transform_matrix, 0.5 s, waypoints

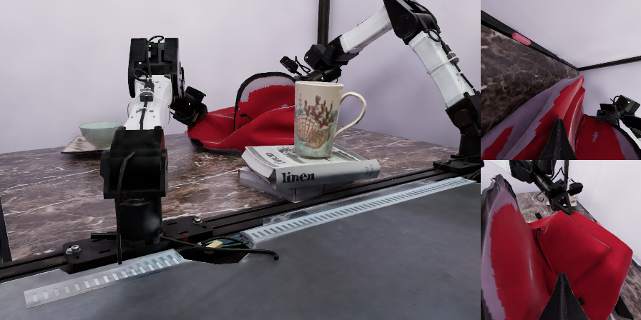R 507 -222 121, 22 86 -45, 97 -24 0, 0. L 597 3 83, 45 -81 -38, -10 -47 88, 0. Camera -552 563 269, 83 -49 -25, -51 -86 -1
right matrix: 0.109 0.970 0.219 0.507 0.441 -0.245 0.863 -0.222 0.891 0.002 -0.454 0.121; gripper: 0.000
left matrix: 0.888 -0.099 0.448 0.597 0.355 -0.471 -0.808 0.003 0.291 0.877 -0.383 0.083; gripper: 0.000

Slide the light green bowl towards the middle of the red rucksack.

right matrix: 0.172 0.940 0.295 0.515 0.501 -0.341 0.796 -0.260 0.848 0.010 -0.529 0.104
left matrix: 0.889 -0.105 0.446 0.596 0.349 -0.474 -0.808 -0.001 0.296 0.874 -0.384 0.077
